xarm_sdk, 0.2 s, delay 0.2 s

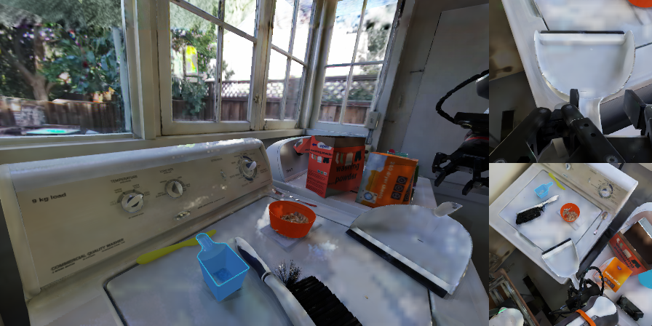R 408 -34 186, 12 74 -66, 99 -14 2, 51. Camera 339 680 339, 78 -57 -27, -58 -81 7
arm.set_servo_cartesian([408.0, -34.3, 186.2, 178.3, -48.3, 83.1])
arm.set_gripper_position(486)

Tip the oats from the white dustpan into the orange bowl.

arm.set_servo_cartesian([406.6, -35.4, 186.1, 180.2, -47.7, 81.2])
arm.set_gripper_position(483)
